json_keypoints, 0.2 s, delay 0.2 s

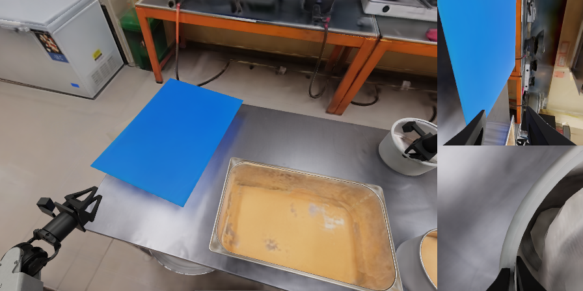R 614 -669 116, 22 13 -97, 56 -83 2, 5. L 415 435 214, 89 -38 -26, 24 -11 96, 38. Base. Head 0 55. Camera 161 59 832, 57 0 -82, 0 -100 -1
{"right": {"points": [587.6, -684.6, 231.9, 606.6, -658.7, 115.5, 620.7, -679.8, 115.9]}, "left": {"points": [308.9, 480.8, 246.0, 422.4, 432.3, 242.4, 408.4, 438.5, 186.3]}, "base": [0.0, 0.0, 0.000], "head": [0.001, 0.967]}

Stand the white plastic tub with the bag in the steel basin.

{"right": {"points": [581.0, -671.4, 241.2, 596.2, -644.9, 124.8, 607.7, -661.3, 124.2]}, "left": {"points": [308.9, 480.8, 245.9, 422.6, 432.2, 243.2, 408.2, 438.6, 185.4]}, "head": [0.000, 0.969]}
